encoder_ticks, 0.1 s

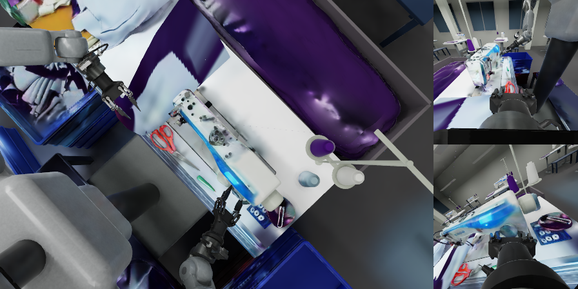R joints -36 10 -70 119 88 46 16, 356 -245 117, 84 27 -47, 2 -88 -48, 64. L joints 4 -12 71 -95 -41 -27 48, 287 207 149, -4 -86 -51, -100 4 0, 45. Camera 390 -113 1280, 3 4 -100, 73 -69 0
1640,2164,1257,3398,3044,2576,2235,64,2091,1912,2856,968,1586,1743,2597,45

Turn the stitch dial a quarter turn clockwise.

1502,2154,1392,3354,3203,2577,2010,58,2091,1912,2856,968,1586,1743,2597,45
